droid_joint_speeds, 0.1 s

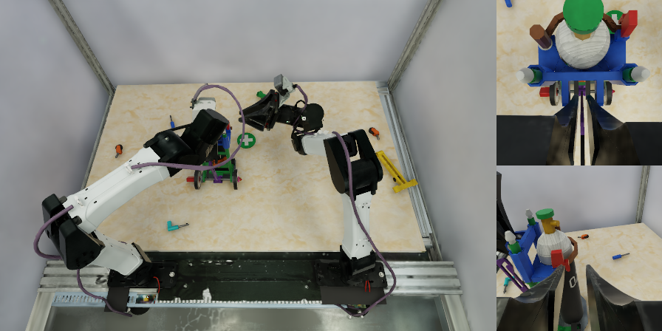R joints 20 121 71 83 -63 37, 414 -1 241, 8 96 26, 99 -5 -13, 23. L joints -46 84 80 -47 -32 -33, 310 95 229, 75 -2 -66, -3 -100 0, 10. Camera -158 -46 946, 49 4 -87, 1 -100 -4

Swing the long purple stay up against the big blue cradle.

[0.00, 0.00, 0.00, 0.00, 0.00, 0.00, 0.75, 0.01, 0.03, 0.23, -0.21, 0.02, 0.00, 0.62]
